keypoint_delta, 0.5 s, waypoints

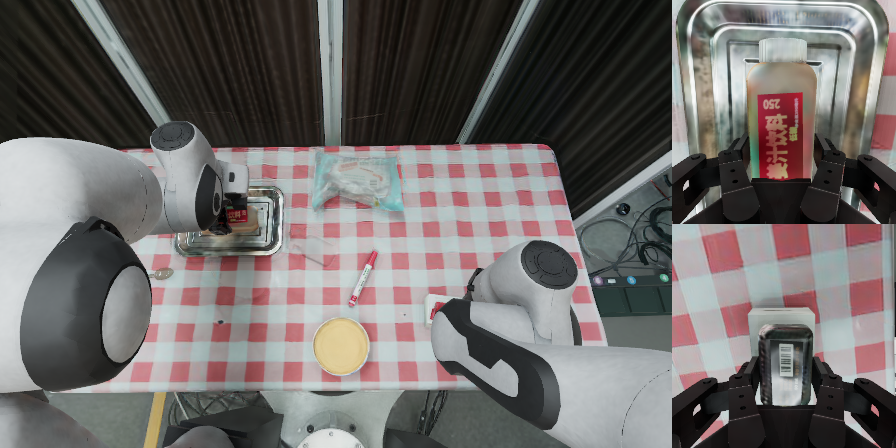R 261 802 140, 0 100 -1, -17 -1 -99, 44. L -267 846 371, 0 100 0, 4 0 -100, 53. Camera 884, -1 92 38, 100 1 0

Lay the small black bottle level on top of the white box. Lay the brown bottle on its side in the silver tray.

R500498502505500528495500472 L500498500501500471499500529
